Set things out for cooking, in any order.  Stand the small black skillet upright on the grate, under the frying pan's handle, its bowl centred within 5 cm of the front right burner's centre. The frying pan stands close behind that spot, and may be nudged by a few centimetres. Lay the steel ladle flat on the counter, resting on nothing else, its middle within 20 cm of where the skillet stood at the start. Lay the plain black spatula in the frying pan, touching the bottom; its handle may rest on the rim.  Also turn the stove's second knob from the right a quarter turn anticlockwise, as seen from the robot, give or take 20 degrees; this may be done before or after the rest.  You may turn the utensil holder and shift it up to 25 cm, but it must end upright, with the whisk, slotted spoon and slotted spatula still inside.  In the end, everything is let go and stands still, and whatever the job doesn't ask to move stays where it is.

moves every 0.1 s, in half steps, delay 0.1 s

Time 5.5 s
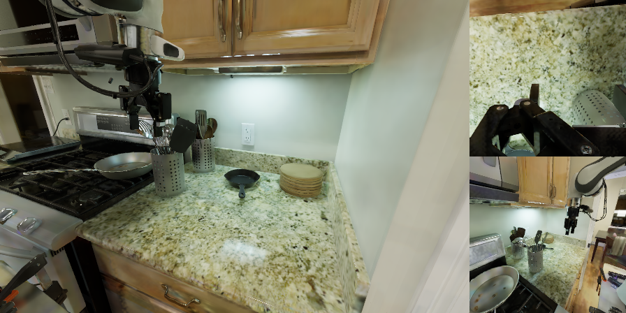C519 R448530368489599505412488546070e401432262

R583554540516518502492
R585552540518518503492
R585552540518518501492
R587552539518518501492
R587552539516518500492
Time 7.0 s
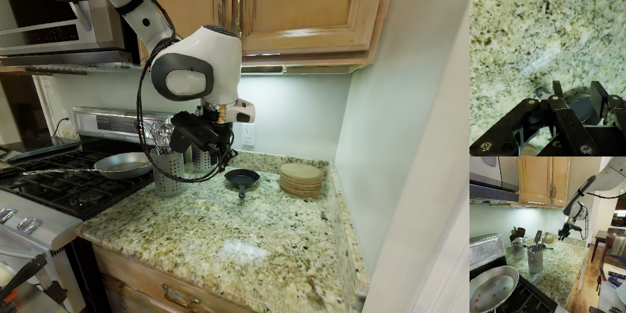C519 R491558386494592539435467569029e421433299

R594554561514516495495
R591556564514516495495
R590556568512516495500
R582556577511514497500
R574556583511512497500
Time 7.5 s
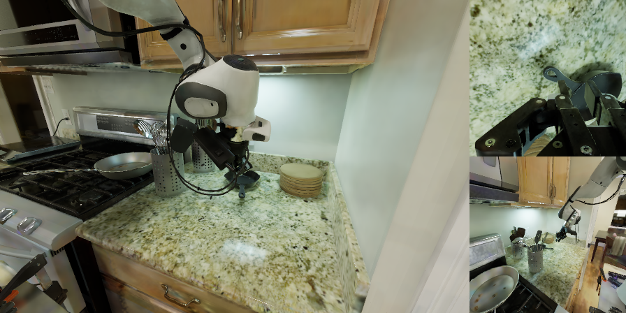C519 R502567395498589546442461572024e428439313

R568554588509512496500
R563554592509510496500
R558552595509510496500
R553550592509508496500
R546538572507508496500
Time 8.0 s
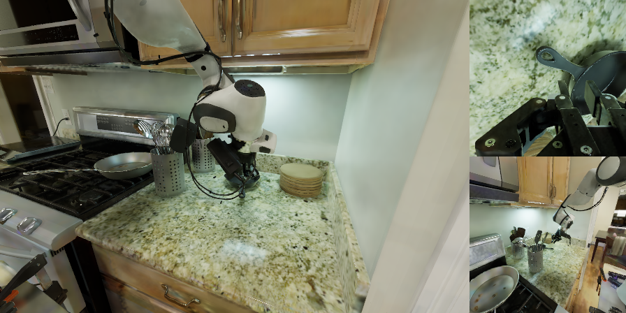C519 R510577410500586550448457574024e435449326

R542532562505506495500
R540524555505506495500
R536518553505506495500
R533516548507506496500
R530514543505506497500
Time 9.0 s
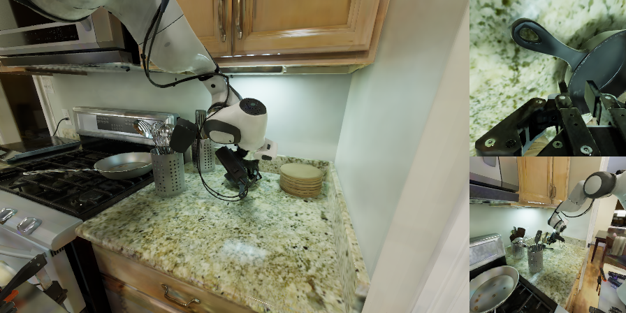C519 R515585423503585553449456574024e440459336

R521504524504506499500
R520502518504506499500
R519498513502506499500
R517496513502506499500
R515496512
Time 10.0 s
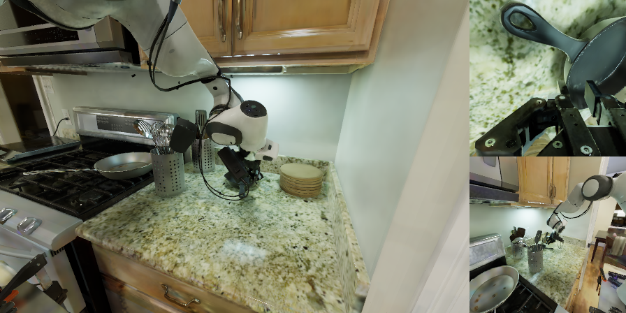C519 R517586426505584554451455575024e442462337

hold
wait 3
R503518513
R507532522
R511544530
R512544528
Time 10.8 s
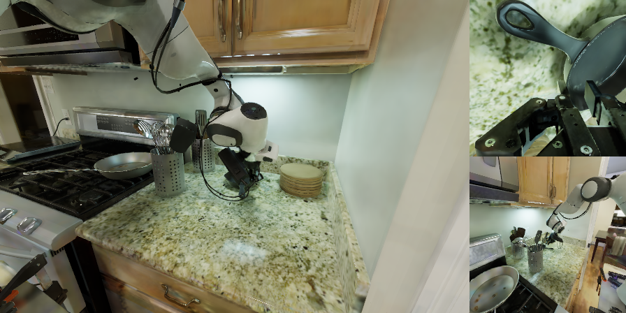C519 R518588428505584554451455575024e443464338

R512540526
R511532523
R511526521
R510522519
R508520517
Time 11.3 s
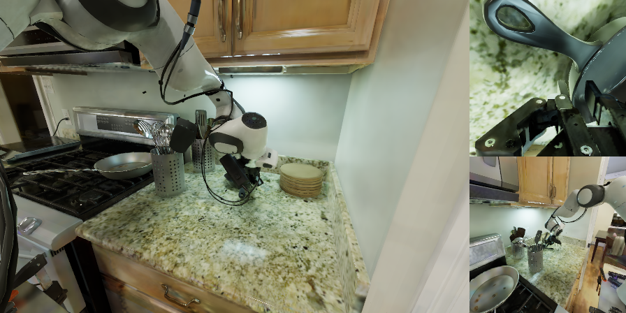C519 R519595431505584554451455575024e444470342

R505514514
R505512512
R505512512
R505512512
R504510509
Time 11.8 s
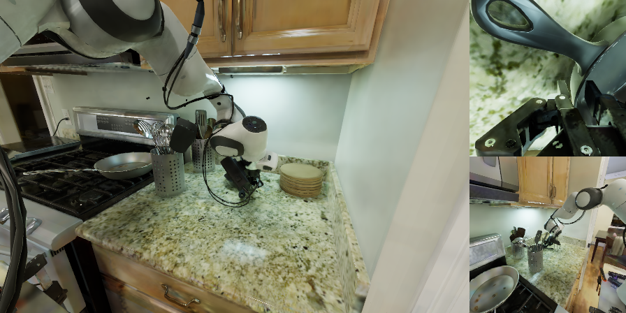C519 R519597433505584554451455575024e445473343

R502508507
R503504505
hold
hold
hold
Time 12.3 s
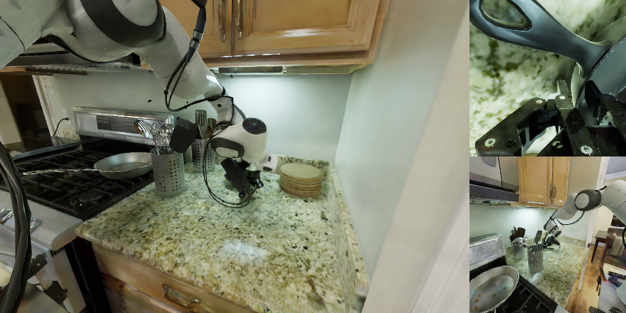C519 R519598434505584554451455575024e446474344

hold
hold
hold
R498500500500500500476
R498500500500500500476
R498500500500500500479
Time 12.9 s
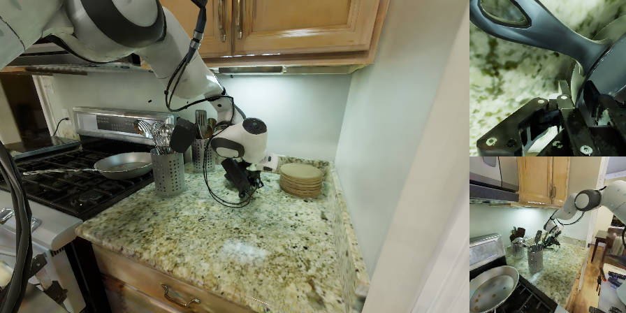C519 R520598434505584554451455575013e446474344

R499500498500500500488
R499500498500500500492
R499500498500500500492
R499500498500500500492
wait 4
R499492498
R499484496
R497468495
R498452493
R496428491502500500492
R493408486
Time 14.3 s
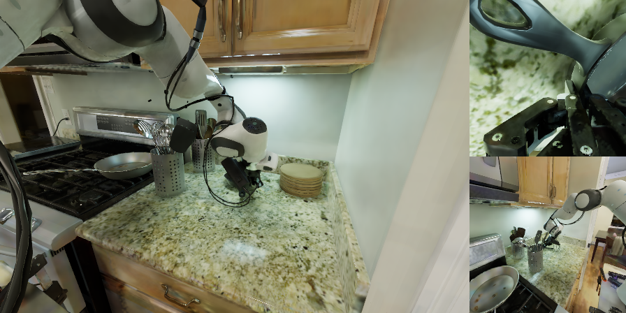C519 R520596434505584555452454575007e445473343

R491418485
R492428490
R489440495
R488450497
R490454499
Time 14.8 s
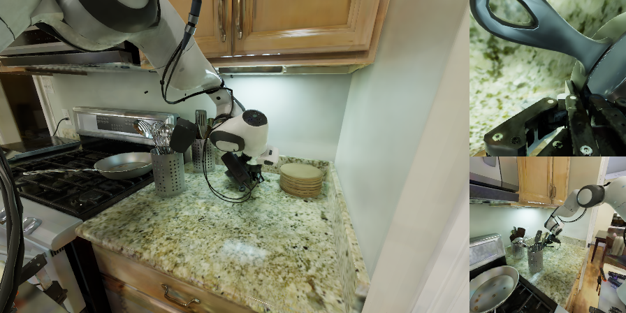C519 R520592433506584554451455575007e444469341

R492454500
R491456502
R491466502
R492480500
R494496499
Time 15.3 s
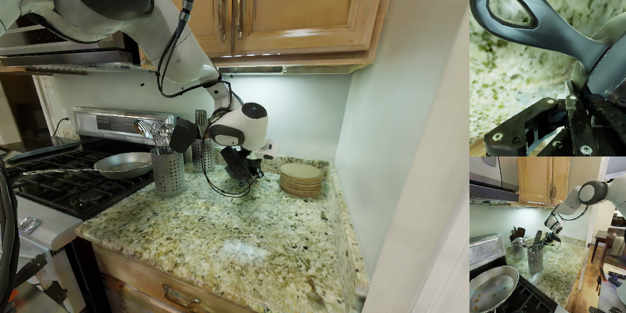C519 R519585433506583555452454575007e443466340

R499506498
R502510500
R503508503
R505506505
R507504506
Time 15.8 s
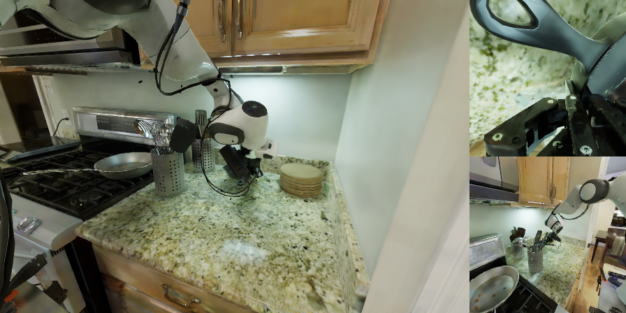C519 R518586432504584555452454575007e442464339

R507504506
R499504496502496500493
R494504484502492500493
R480502458502484500493
R468500432502478500493
R466494431504478501493
R456484423505476503493
R446476420507474504493
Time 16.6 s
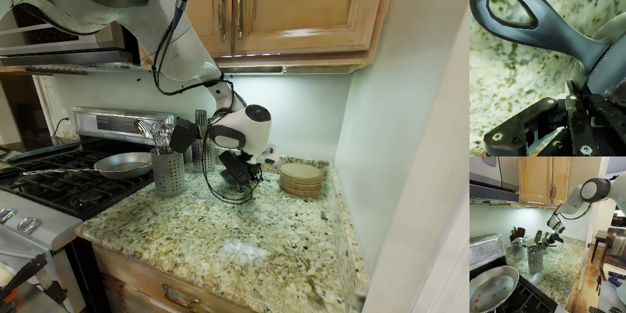C519 R515589423499585553444455570007e443462336

R437474414507472504493
R445474430507478504493
R444474428507478504493
R443476426508476502493
R437478416508472502493
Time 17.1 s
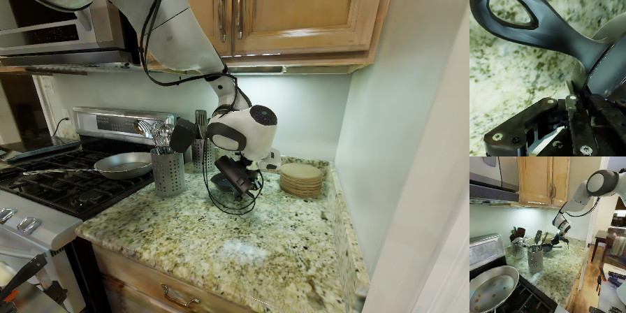C519 R508588410489584553436453561007e443455329

R447478431506478501493
R444476428505478503493
R441476425505476503493
R434476417505472503493
R445478430506476501493
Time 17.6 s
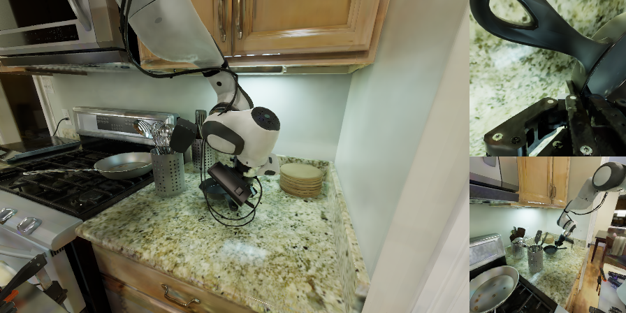C519 R500588397480584551429452551007e442450323

R439478431506476501493
R430476433506474501493
R419478430506472501493
R432476443506478501493
R425476448506480501493
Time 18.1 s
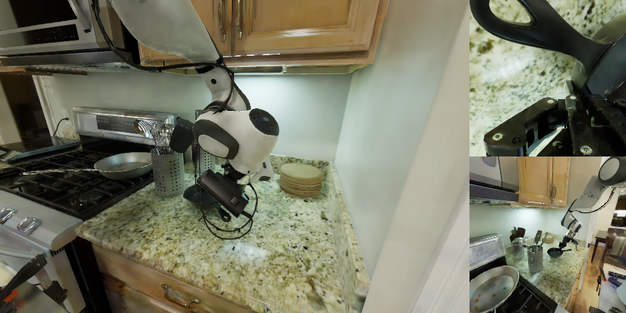C519 R490588386472583548423451540007e440445318

R417476454506478501493
R405476453506476501493
R421478463506480501493
R412478473504482501493
R405478482504484501493
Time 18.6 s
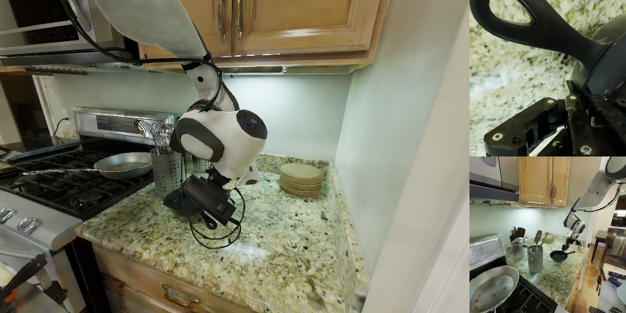C519 R478588379466583545419450531007e436442314

R394478487504482501493
R412480490504486499493
R413480494505488497493
R412482498505490497493
R404484502505490495493
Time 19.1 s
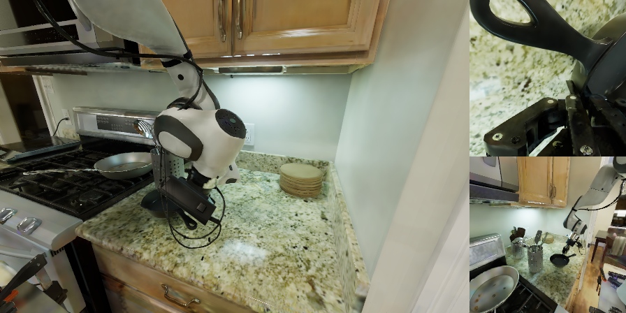C519 R462587378460581542418448523007e431439311

R423486503503492495493
R422486507503492495493
R421486509503494495493
R412488513503494495493
R430488509504494493493
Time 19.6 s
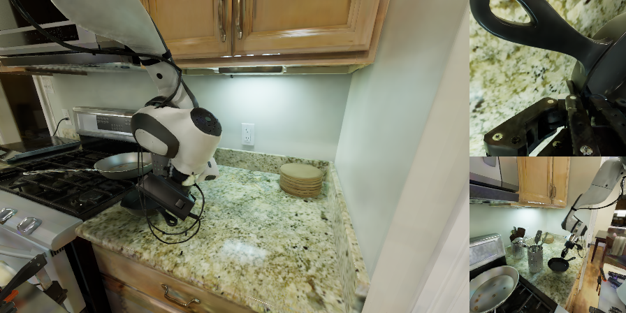C519 R446587380457581540417447519007e426437310

R427488512504494493493
R424488516504494493493
R416490520505492495493
R434490514503494495493
R433492518503494495493
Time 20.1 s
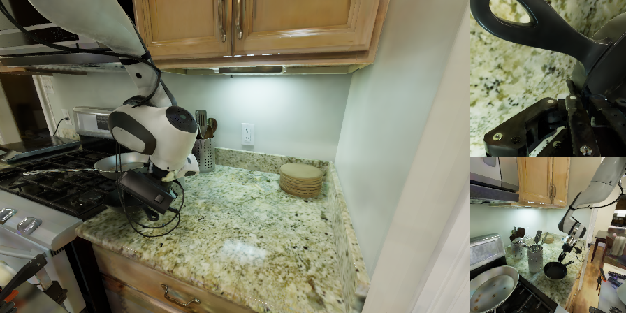C519 R431586384455581537416447514007e421436311

R434492524503494495493
R424492530503494495493
R442492524503496495493
R440494532503496495493
R439496538503496495493
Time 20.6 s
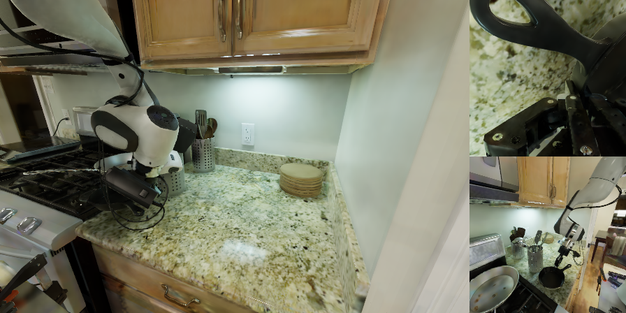C519 R419586388454581535415448509007e417436312

R429496550503496497493
R421498558503494497493
R418504562501494496493
R420508564
R420512562499498498493
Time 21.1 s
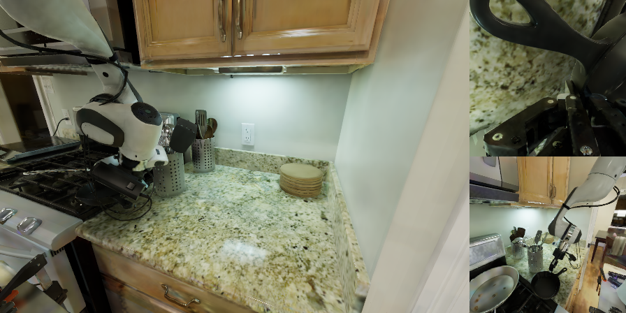C519 R404585396452581534414448503007e414437315

R418514562500498498493
R423514559
R420518556
R418520553
R427520545
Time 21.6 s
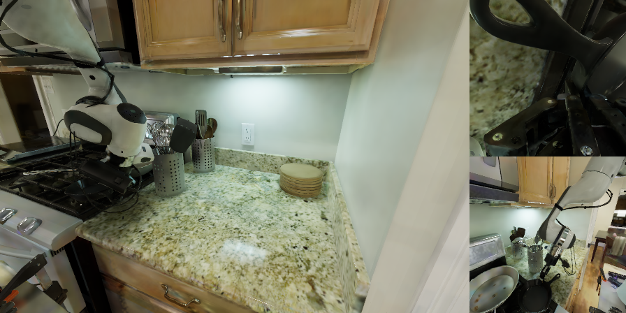C519 R389587405451581532414448500007e411440321

R431516542
R440514540
R449510539
R465506532500506498493
R470506528500506498493
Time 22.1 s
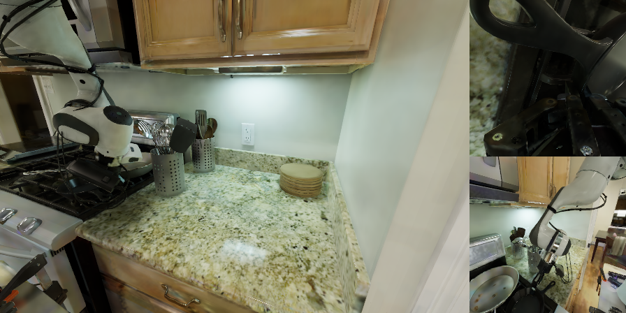C519 R377589410451581532414448500007e408443327

R475506525500506498493
R476508521500506498493
R474506520501506496493
R477506519499506496493
R479510517
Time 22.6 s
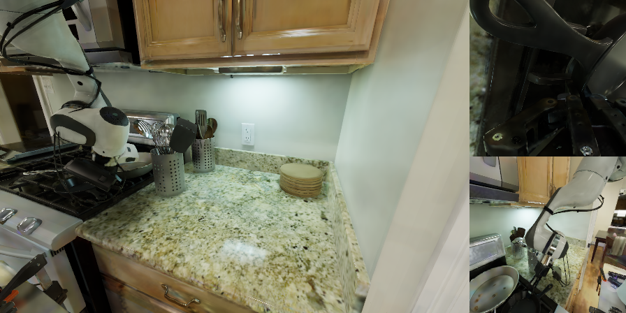C519 R374590412451581532414448500007e407444329

R484514514
R488516514
R493512513
R493508511
R495504511
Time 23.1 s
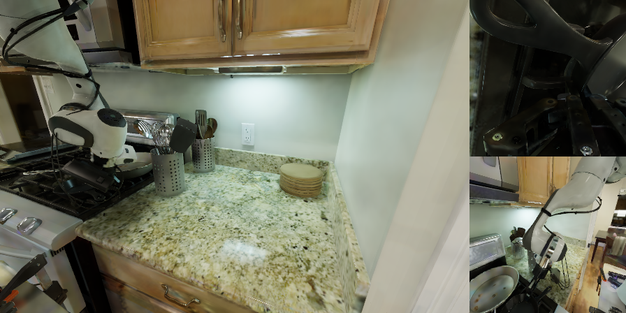C519 R372592413451581532414448501007e406446331

R496504507
R496504507
R496504507
R497504505
R497504503
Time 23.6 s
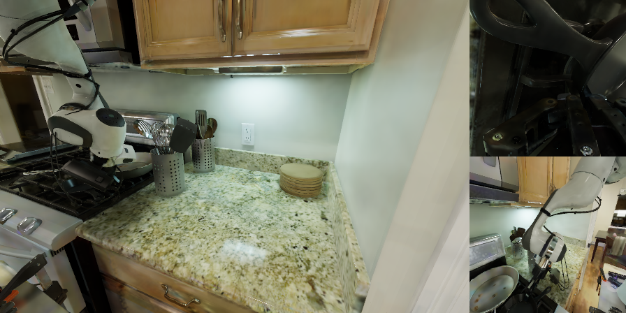C519 R371591413452582533414449502007e406446331

R500504502
R502506499
R502506499
R503504497
R503504497
